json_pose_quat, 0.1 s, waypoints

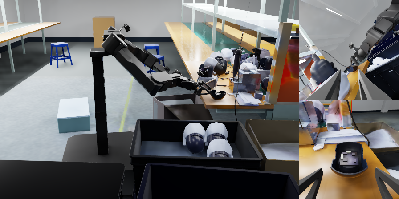R 721 -302 59, 91 -33 -25, -34 -94 0, 91. L 591 41 81, 7 -90 43, -71 -35 -61, 29. Base. Camera 100 -2050 658, 12 93 -34, 99 -13 0
{"right": {"position": [0.721, -0.302, 0.059], "rotation": [0.105, 0.780, -0.137, 0.602], "gripper": 0.091}, "left": {"position": [0.591, 0.041, 0.081], "rotation": [0.310, 0.232, -0.480, 0.787], "gripper": 0.029}, "base": [0.000, 0.000, 0.000]}

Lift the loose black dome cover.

{"right": {"position": [0.730, -0.309, 0.045], "rotation": [0.105, 0.777, -0.140, 0.605], "gripper": 0.092}, "left": {"rotation": [0.309, 0.232, -0.480, 0.788], "gripper": 0.030}, "base": [0.000, 0.000, -0.001]}
